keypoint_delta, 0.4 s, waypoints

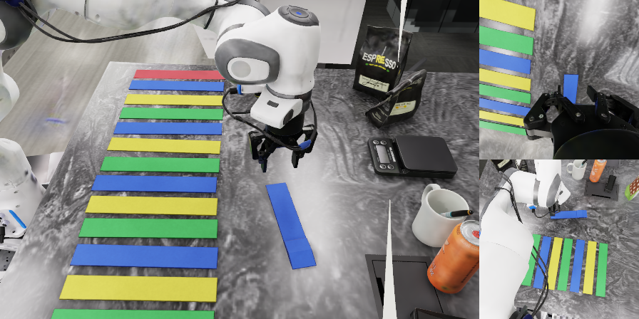R 96 629 628, 0 100 -1, 98 0 19, 66. Camera 711, 1 70 72, 100 -1 0

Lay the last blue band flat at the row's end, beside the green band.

R501499504495500500504500501
